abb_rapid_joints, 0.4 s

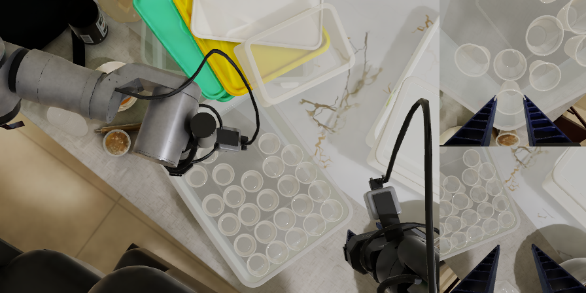R joints -51 -91 51 -134 -78 59 -73, 321 -225 151, 27 26 -93, 71 -71 1, 50. L joints -59 52 -63 -117 64 87 76, 291 133 54, 2 -4 -100, -89 -45 0, 41. Camera 200 -5 965, 14 8 -99, 51 -86 0
T_ROB_R: MoveAbsJ [-50.9,-90.7,51.3,-133.6,-77.7,58.6,-73.5], vmax, fine, tool0;
T_ROB_R: g_MoveTo 49.9;
T_ROB_L: MoveAbsJ [-58.6,52.0,-63.0,-117.2,64.2,87.3,76.3], vmax, fine, tool0;
T_ROB_L: g_MoveTo 41.1;

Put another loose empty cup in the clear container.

T_ROB_R: g_MoveTo 49.0;
T_ROB_L: MoveAbsJ [-57.6,50.8,-64.4,-115.6,62.3,86.4,76.5], vmax, fine, tool0;
T_ROB_L: g_MoveTo 53.7;
